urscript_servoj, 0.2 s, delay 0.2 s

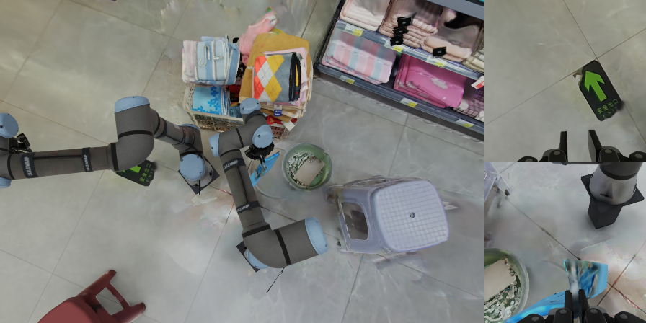R joints -20 -98 -89 -115 89 179, 264 68 456, -16 -51 -84, -95 32 -1, 9. L joints 62 -106 -55 -109 90 62, -456 647 633, 0 1 -100, 100 0 0, 23. Camera 52 -56 1709, 11 14 -98, 78 -63 0
servoj([-0.3488, -1.7102, -1.5546, -2.0107, 1.5474, 3.1175]) # right
rq_move(229) # right
servoj([1.0780, -1.8537, -0.9537, -1.9038, 1.5692, 1.0736]) # left
rq_move(187) # left

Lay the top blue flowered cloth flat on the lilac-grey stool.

servoj([-0.4808, -1.5290, -1.7896, -2.1310, 1.3337, 2.8917]) # right
rq_move(254) # right
rq_move(186) # left
